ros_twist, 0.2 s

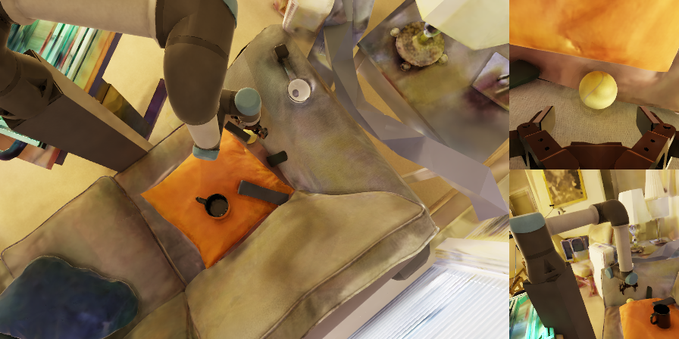R 278 440 136, 0 0 -100, -95 -31 0, 85. Camera 571 236 1350, -13 10 -99, 61 79 0

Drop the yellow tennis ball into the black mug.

twist: {linear: {x: -0.007, y: -0.005, z: -0.065}, angular: {x: 0.00, y: 0.00, z: 0.00}}
gripper: {position: 0.085}
